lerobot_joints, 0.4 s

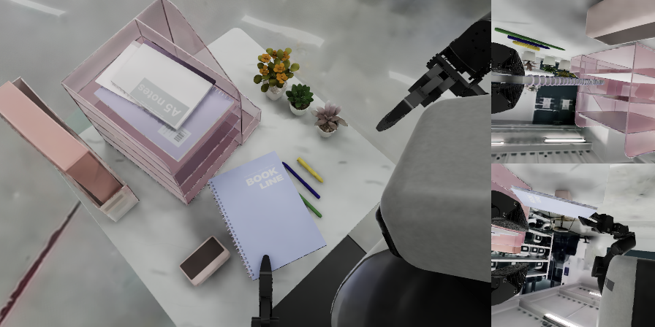R joints 111 -86 -79 -102 80 -44 -73, 242 -265 274, 6 100 -5, -13 6 99, 44. L joints 145 117 53 -123 140 -45 -58, 212 91 123, 72 -69 -4, 8 3 100, 8. Camera 153 204 970, 29 -26 -92, -67 -74 0
{"right_j1.pos": 111.2, "right_j2.pos": -86.0, "right_j3.pos": -79.2, "right_j4.pos": -102.1, "right_j5.pos": 79.8, "right_j6.pos": -44.4, "right_j7.pos": -72.6, "right_grip.pos": 48, "left_j1.pos": 144.5, "left_j2.pos": 117.2, "left_j3.pos": 53.3, "left_j4.pos": -123.0, "left_j5.pos": 139.5, "left_j6.pos": -44.6, "left_j7.pos": -57.8, "left_grip.pos": 9}

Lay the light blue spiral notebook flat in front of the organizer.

{"right_j1.pos": 111.2, "right_j2.pos": -86.0, "right_j3.pos": -79.2, "right_j4.pos": -102.1, "right_j5.pos": 79.7, "right_j6.pos": -44.4, "right_j7.pos": -72.7, "right_grip.pos": 49, "left_j1.pos": 162.7, "left_j2.pos": 133.7, "left_j3.pos": 64.7, "left_j4.pos": -125.7, "left_j5.pos": 149.7, "left_j6.pos": -72.4, "left_j7.pos": -58.1, "left_grip.pos": 0}
